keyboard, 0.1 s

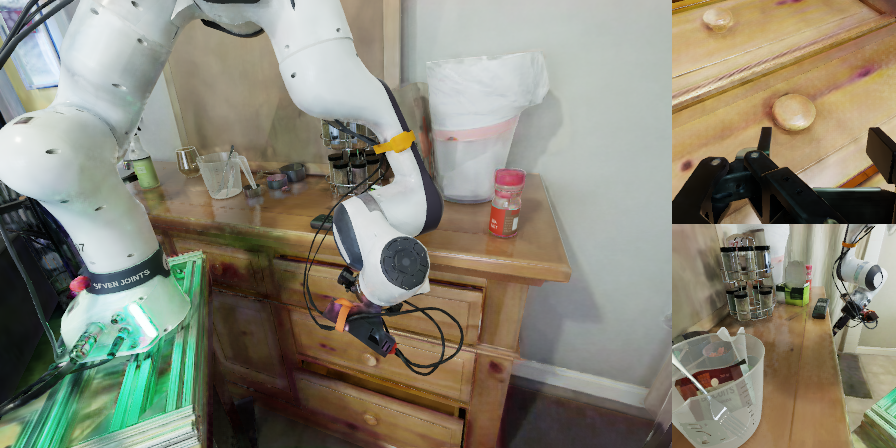R 15 495 597, -16 71 69, -79 -51 34, 70. Camera 360, -4 45 89, 100 10 0

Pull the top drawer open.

> f7 w5 x1
